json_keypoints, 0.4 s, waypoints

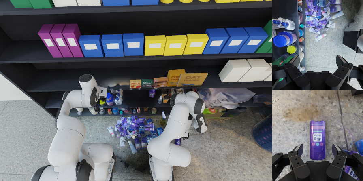R 216 -459 -151, -26 2 -97, 22 97 -4, 68. L 334 231 319, 2 -2 -100, -100 -3 -2, 85. Camera -165 -40 1250, 56 0 -83, -1 -100 0
{"right": {"points": [247.6, -461.0, -35.4, 206.7, -501.6, -149.5, 226.0, -415.8, -153.0]}, "left": {"points": [331.5, 233.2, 439.1, 281.8, 229.6, 318.0, 386.7, 232.7, 320.3]}}

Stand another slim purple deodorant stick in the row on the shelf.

{"right": {"points": [231.5, -461.5, -90.1, 191.3, -500.4, -205.0, 210.6, -414.4, -207.1]}}
